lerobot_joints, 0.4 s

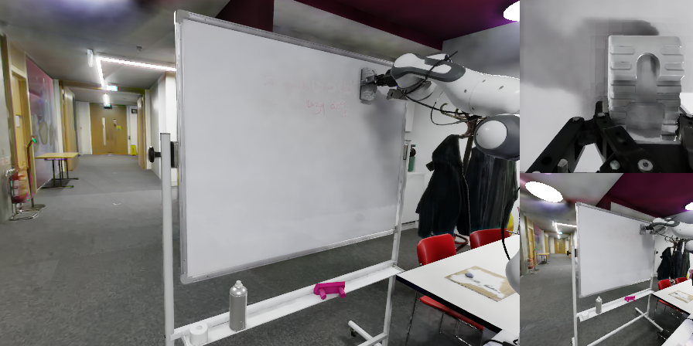R joints -19 9 4 -66 40 156 -39, 730 -194 905, 100 -1 -5, 1 100 0, 56. Camera -128 861 652, 86 -50 -14, -50 -87 4
{"j1.pos": -19.5, "j2.pos": 9.4, "j3.pos": 3.5, "j4.pos": -65.7, "j5.pos": 40.1, "j6.pos": 156.4, "j7.pos": -39.5, "grip.pos": 64}

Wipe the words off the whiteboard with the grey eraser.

{"j1.pos": -13.5, "j2.pos": 6.7, "j3.pos": 3.7, "j4.pos": -71.2, "j5.pos": 30.3, "j6.pos": 162.8, "j7.pos": -30.3, "grip.pos": 19}
